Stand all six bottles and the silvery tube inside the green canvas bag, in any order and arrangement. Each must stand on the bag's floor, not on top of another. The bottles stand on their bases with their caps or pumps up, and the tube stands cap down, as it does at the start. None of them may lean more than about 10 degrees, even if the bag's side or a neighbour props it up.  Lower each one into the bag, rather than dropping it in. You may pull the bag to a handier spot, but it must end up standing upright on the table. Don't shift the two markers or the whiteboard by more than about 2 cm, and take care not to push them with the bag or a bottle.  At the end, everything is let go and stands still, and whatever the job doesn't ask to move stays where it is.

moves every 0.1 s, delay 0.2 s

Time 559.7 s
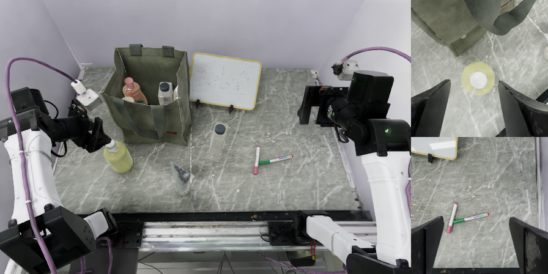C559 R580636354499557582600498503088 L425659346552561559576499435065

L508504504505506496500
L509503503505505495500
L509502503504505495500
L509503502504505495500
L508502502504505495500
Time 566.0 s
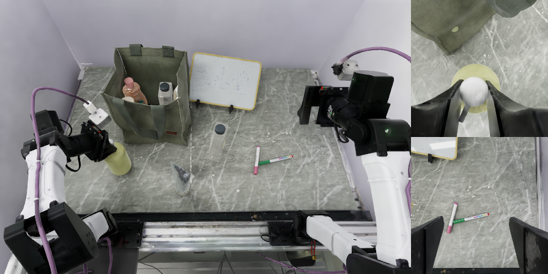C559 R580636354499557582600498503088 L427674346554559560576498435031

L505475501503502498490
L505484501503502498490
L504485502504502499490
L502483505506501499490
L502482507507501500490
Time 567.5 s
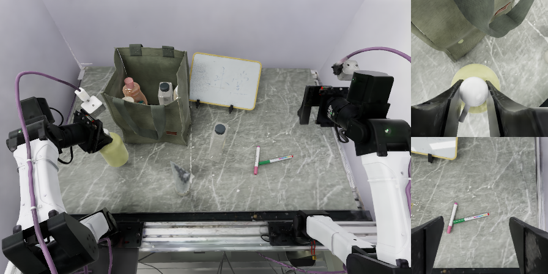C559 R580636354499557582600498503088 L427662346554556562575501434031

L500502500
L500502499
L500502499
L500502499
L500502499
L500502499
L500502499
L500502499
L500502499
L498501499499498500490
L496501499499495500490
L492499499498489501490
L487498500498485502490
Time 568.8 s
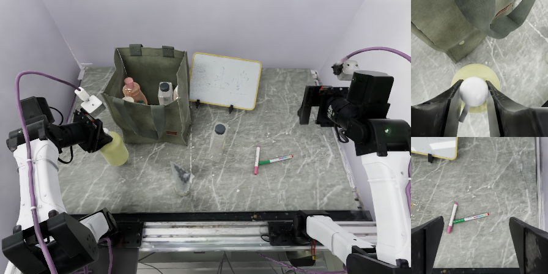C559 R580636354499557582600498503088 L427662347554556563575501434030

L481498500498479504490
L476500500497474505490
L474503501497471505490
L472503503497469505490
L471503505498468505490
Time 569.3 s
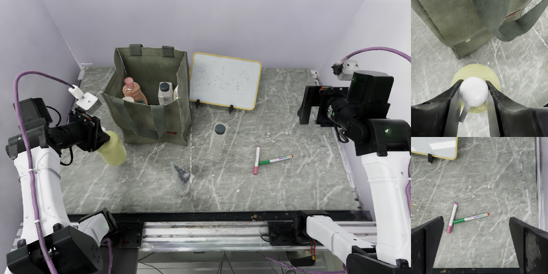C559 R580636354499557582600498503088 L425660346544556570585499447030

L470502507498467505490
L468502508500466505490
L467501508501465505490
L466501509503464505490
L466499509504463505490
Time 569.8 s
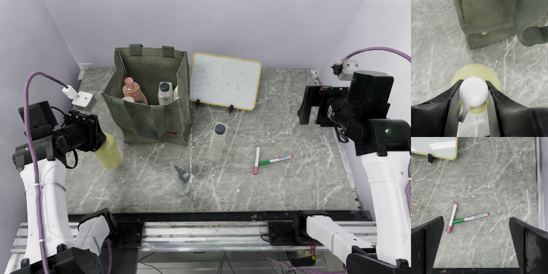C559 R580636354499557582600498503088 L421661345522561576597498474030

L465499510505463505490
L464498510506462506490
L463499510507462506490
L463500510508461506490
L464501509509463507490
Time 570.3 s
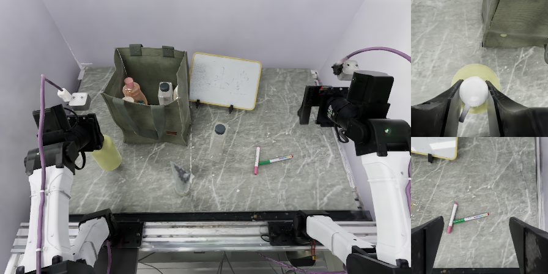C559 R580636354499557582600498503088 L418665345498564577600497505030

L464501508510465507490
L467504508510471507490
L469505507510475508490
L472505507510480508490
L475498507509484508490
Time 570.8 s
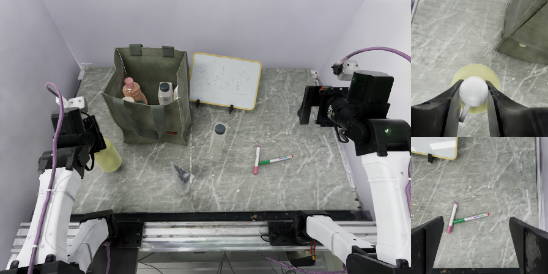C559 R580636354499557582600498503088 L414671346478564574595497531030

L477494508510487508490
L477491508510488508490
L478494508509489509490
L478496506508489508490
L479495506508489508490
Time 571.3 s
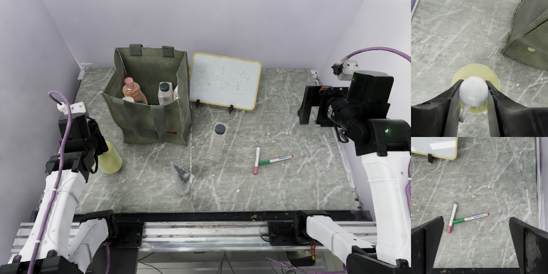C559 R580636354499557582600498503088 L413677346473563573593497537030

L478495506508489508490
L479495505507489508490
L479495503506489508490
L480495501505490508490
L480495500504490508490
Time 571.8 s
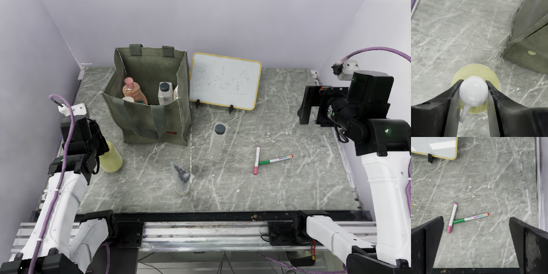C559 R580636354499557582600498503088 L413678347473561575593496537030

L480495500504490508490
L480495500503490508490
L481496499503490507490
L483496499502491506490
L486496499501492505490
